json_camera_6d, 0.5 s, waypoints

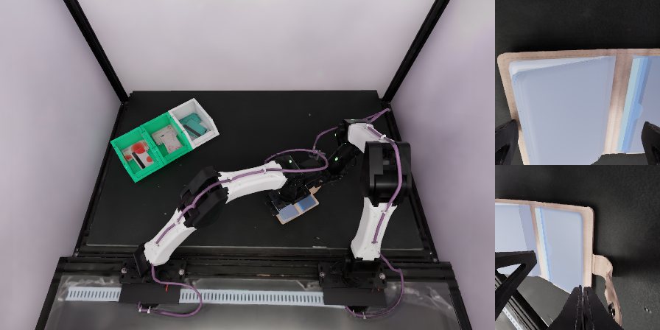R 242 65 1009, -47 68 57, 73 -6 68, 0. L 133 131 994, 10 47 88, 86 -48 16, 89. Camera 956, -2 -51 -86
{"right": {"position": [0.242, 0.065, 1.009], "rotation": [-0.496, -0.734, 0.464, 0.731, -0.064, 0.679], "gripper": 0.000}, "left": {"position": [0.133, 0.131, 0.994], "rotation": [-0.494, -0.744, 0.450, 0.864, -0.478, 0.158], "gripper": 0.089}}

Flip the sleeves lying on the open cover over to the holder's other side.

{"right": {"position": [0.242, 0.065, 1.009], "rotation": [-0.496, -0.734, 0.464, 0.731, -0.064, 0.679], "gripper": 0.000}, "left": {"position": [0.131, 0.137, 1.002], "rotation": [-0.494, -0.747, 0.445, 0.865, -0.471, 0.171], "gripper": 0.089}}
